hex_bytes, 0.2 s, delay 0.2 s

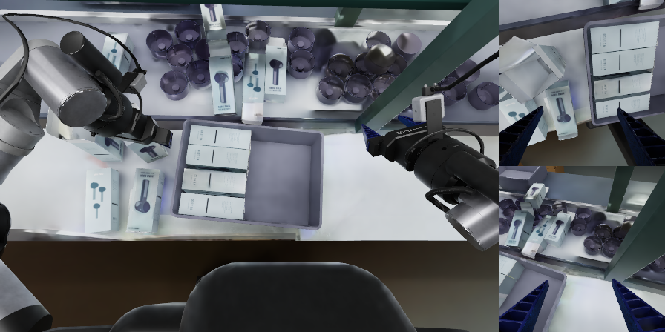R 309 576 250, -21 62 76, 97 1 26, 86. L -216 646 225, 16 98 8, 97 -14 -21, 101. Camera 884, 3 97 25, 100 -3 0

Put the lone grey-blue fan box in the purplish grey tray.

8008008008008008002B88827437AC8777D865C04E
